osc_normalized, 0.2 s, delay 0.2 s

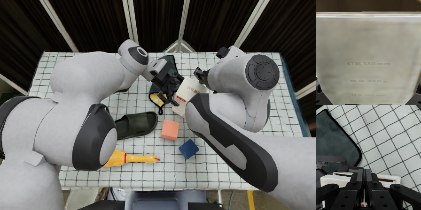R 537 -164 246, 45 10 -89, -41 -86 -30, 1. L 532 -103 109, -48 -77 -43, -85 53 1, 81. Camera 200 -1 824, 38 1 -93, 2 -100 0

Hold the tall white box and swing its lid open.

[-0.030, 0.018, 0.046, 0.000, 0.000, 0.000, 0.99, 0.002, -0.001, 0.000, 0.000, 0.000, 0.000, -0.65]
